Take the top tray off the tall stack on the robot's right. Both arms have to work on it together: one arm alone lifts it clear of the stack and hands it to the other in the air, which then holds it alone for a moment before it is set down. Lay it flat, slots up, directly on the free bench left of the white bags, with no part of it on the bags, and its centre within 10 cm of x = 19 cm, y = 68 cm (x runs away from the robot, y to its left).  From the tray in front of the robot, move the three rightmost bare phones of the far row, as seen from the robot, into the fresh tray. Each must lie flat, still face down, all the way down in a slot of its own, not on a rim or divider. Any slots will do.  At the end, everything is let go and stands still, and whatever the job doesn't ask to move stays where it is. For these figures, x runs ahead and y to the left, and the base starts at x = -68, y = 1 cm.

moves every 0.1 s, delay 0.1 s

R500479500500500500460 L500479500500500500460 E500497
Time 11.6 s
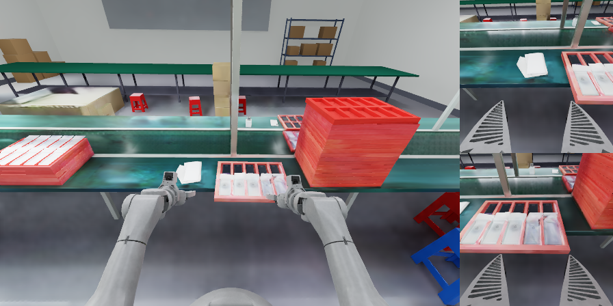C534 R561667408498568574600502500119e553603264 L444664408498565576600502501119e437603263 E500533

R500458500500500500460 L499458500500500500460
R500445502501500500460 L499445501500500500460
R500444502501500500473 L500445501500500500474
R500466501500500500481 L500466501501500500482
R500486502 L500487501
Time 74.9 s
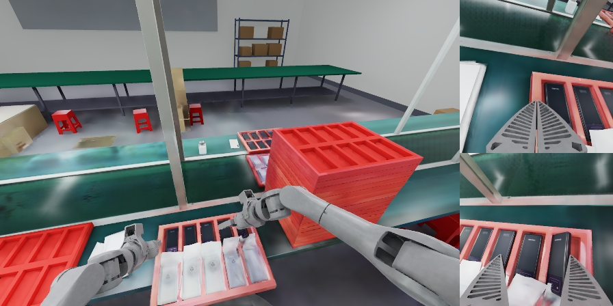C533 R506683381463585537590523538121e582591285 L427691365503575566595478520000e411590233 E500533

R486495491 L502510490
R487496492 L502510491
R488497492 L502510491
R488498492 L502510490
R488498492 L502510490
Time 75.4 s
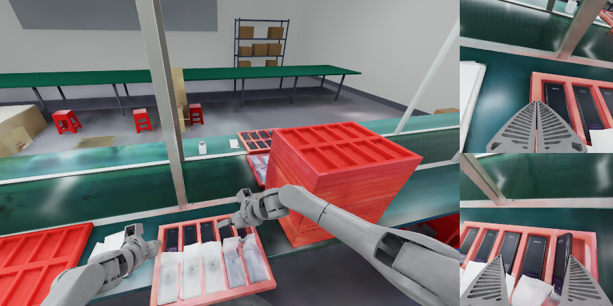C533 R503681381462584538589524538121e581591285 L427691365503575566595478520000e411590233 E500533

R490498492 L502510490
R492499492 L502510490
R494501493 L502510491
R496502493 L502510491
R497502493 L502510490
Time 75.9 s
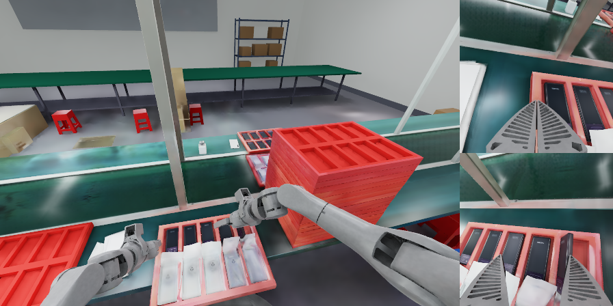C533 R501679380461584537589524538120e581591285 L427691365503575566595478520000e411590233 E500533

R497502494 L502510490
R497503494 L502510490
R498503495 L502510490
R498503495 L502510490
R496502494 L502510491
R495502494 L502510491
R494502494 L502510490
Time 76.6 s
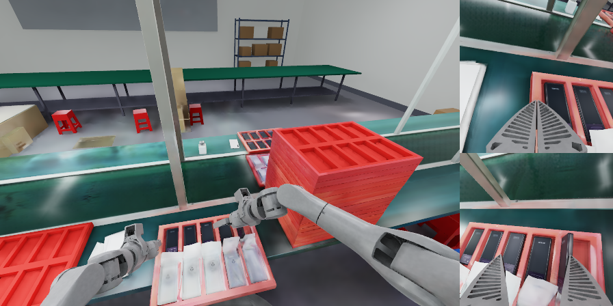C533 R500679380461584537589525538120e581591285 L427691365503575566595478520000e411590233 E500533

R493501494 L502510490
R493501494 L502510490
R493502493 L502510490
R494502494 L502510491
R494502494 L502510491
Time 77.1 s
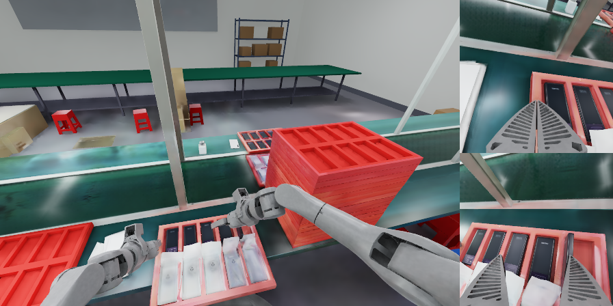C533 R498679379460584537589525538120e580592285 L427691365503575566595478520000e411590233 E500533

R495503495 L502510490
R496503495 L502510490
R497502496 L502510490
R497502497 L502510490
R496502496 L502510490
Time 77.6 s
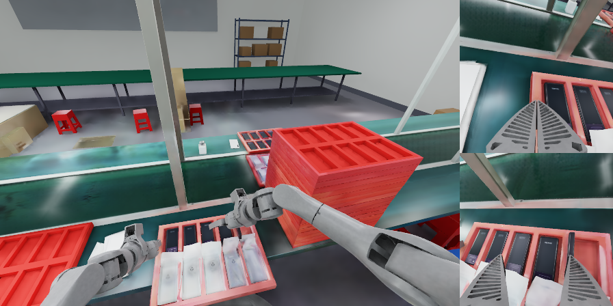C533 R496679378460584537589526539120e578592285 L427691365503575566595478520000e411590233 E500533

R497502497 L502510491
R498500497 L502510491
R499499498 L502510490
R498495500499500498500 L502510490
R497491503500500496500 L502510490
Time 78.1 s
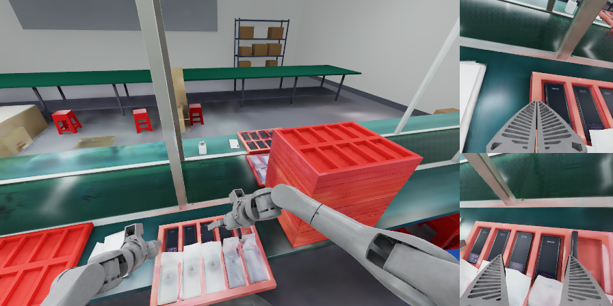C533 R495679377461585536589525538120e577592285 L427691365503575566595478520000e411590233 E500533

R492488504501500494500 L502510490
R488487502502500493500 L502510490
R485489500502500495500 L502510491
R487492499501499497500 L502510491
R490495498500499497500 L502510490
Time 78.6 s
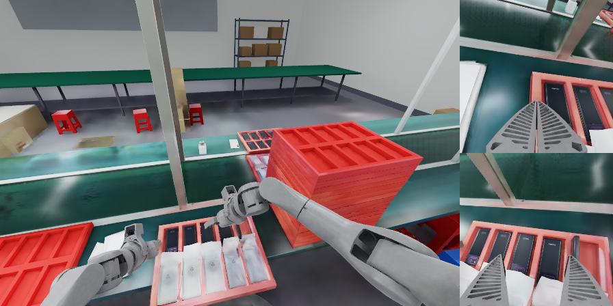C533 R491675377469587538591516538120e571592287 L427691365503575566595478520000e411590233 E500533

R493496499 L502510490
R494497499500500498500 L502510490
R495498499 L502510490
R494498499500500498500 L501510490
R496498499500500497500 L502510491
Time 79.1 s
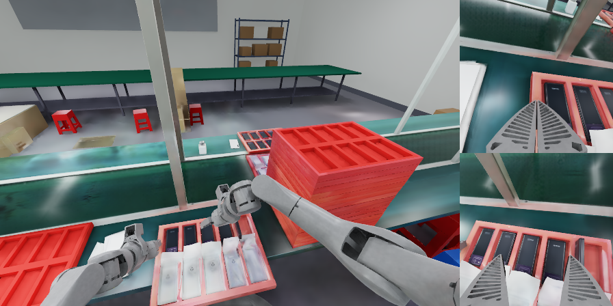C533 R488673377472588538591513539120e567591288 L427691365503575566595478520000e411590233 E500533

R496498500 L502510491
R498499500 L502510490
L502510490
L502510490
L502510490
L502510490
L501510490
